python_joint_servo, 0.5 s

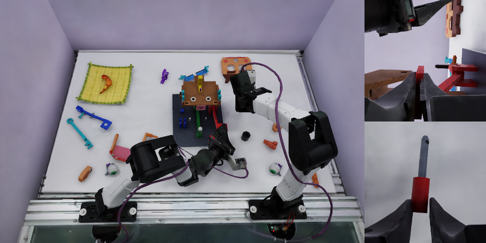R joints 21 100 68 -26 28 18, 397 -228 73, 59 -28 -76, -17 -96 22, 16. L joints -69 127 50 79 -27 89, 280 -124 103, 74 -67 2, -1 -4 -100, 7. Camera -164 54 954, 49 -2 -87, -2 -100 1
right.servo_j([0.358, 1.753, 1.180, -0.446, 0.492, 0.314])
right.gripper.move(0.016)
left.servo_j([-1.210, 2.219, 0.865, 1.386, -0.471, 1.562])
left.gripper.move(0.007)

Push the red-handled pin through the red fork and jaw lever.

right.servo_j([0.145, 2.074, 2.094, -1.253, -0.068, -0.493])
right.gripper.move(0.000)
left.gripper.move(0.000)
